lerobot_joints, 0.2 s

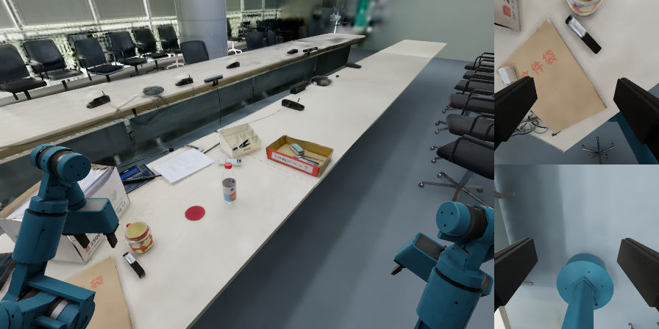R joints 133 -107 92 116 -27 -143 -152, 379 -423 204, 24 0 -97, -68 -72 -17, 72. L joints -125 -88 106 -109 -15 140 -25, 476 422 226, 3 1 -100, 2 -100 -1, 72. Torso joints 288. Base. Camera 58 1 797, 82 0 -58, 0 -100 0
{"right_j1.pos": 133.4, "right_j2.pos": -107.2, "right_j3.pos": 92.3, "right_j4.pos": 115.9, "right_j5.pos": -27.5, "right_j6.pos": -142.6, "right_j7.pos": -151.7, "right_grip.pos": 100, "left_j1.pos": -124.8, "left_j2.pos": -88.3, "left_j3.pos": 105.6, "left_j4.pos": -109.2, "left_j5.pos": -14.9, "left_j6.pos": 140.4, "left_j7.pos": -25.0, "left_grip.pos": 100, "t1.pos": 288.0, "forward.pos": 0.0, "left.pos": 0.0, "turn_left.pos": 0.0}

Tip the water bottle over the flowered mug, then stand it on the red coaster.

{"right_j1.pos": 133.4, "right_j2.pos": -107.2, "right_j3.pos": 92.3, "right_j4.pos": 116.0, "right_j5.pos": -27.5, "right_j6.pos": -142.6, "right_j7.pos": -151.7, "right_grip.pos": 100, "left_j1.pos": -124.8, "left_j2.pos": -88.3, "left_j3.pos": 105.6, "left_j4.pos": -109.2, "left_j5.pos": -14.9, "left_j6.pos": 140.4, "left_j7.pos": -25.0, "left_grip.pos": 100, "t1.pos": 288.0, "forward.pos": 8.4, "left.pos": -4.2, "turn_left.pos": 0.0}
